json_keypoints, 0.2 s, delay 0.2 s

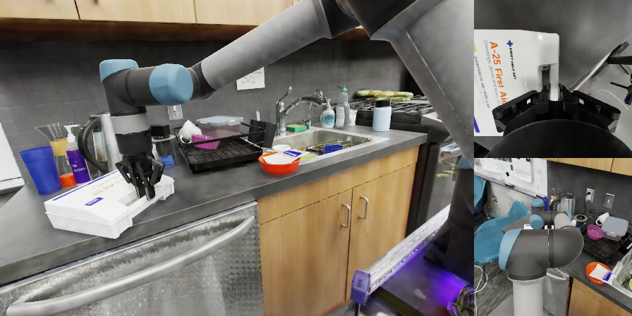R 498 520 55, 1 1 -100, -78 -63 -2, 18. Camera -72 584 287, 82 -49 -30, -53 -84 -9
{"arm": {"points": [496.2, 518.4, 175.5, 512.7, 531.9, 55.9, 483.3, 508.2, 55.1]}}

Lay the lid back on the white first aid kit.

{"arm": {"points": [492.4, 516.5, 182.1, 513.9, 533.6, 62.8, 476.2, 503.0, 61.5]}}
